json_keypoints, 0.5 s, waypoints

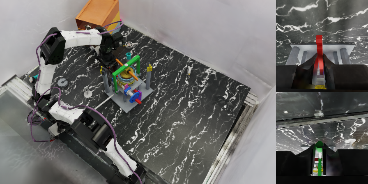R 61 82 63, 28 -4 -96, 16 99 1, 16. L 370 145 70, 0 2 -100, 99 -14 0, 10. Camera -167 -423 1105, 42 31 -85, 60 -80 1
{"right": {"points": [27.2, 87.0, 178.4, 57.9, 64.7, 63.2, 63.7, 99.9, 63.5]}, "left": {"points": [369.4, 143.0, 190.0, 384.7, 143.1, 70.1, 355.0, 147.3, 70.0]}}

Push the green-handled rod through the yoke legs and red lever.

{"right": {"points": [27.5, 86.9, 177.6, 58.8, 71.7, 62.3, 62.1, 91.5, 62.3]}, "left": {"points": [368.8, 144.5, 189.0, 379.6, 142.3, 69.1, 359.8, 145.1, 69.0]}}
